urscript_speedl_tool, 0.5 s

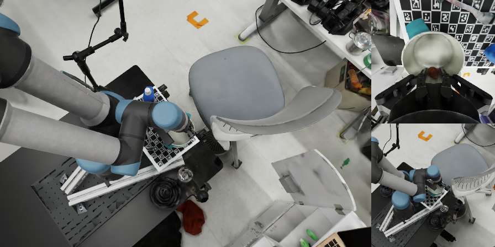R -1 934 246, 18 97 15, -63 -1 78, 36. Camera 1160, 0 97 26, 100 0 0

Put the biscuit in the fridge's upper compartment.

speedl(in_tool([0.000, 0.000, 0.004, 0.00, 0.00, 0.00]), a=5)
rq_move(196)
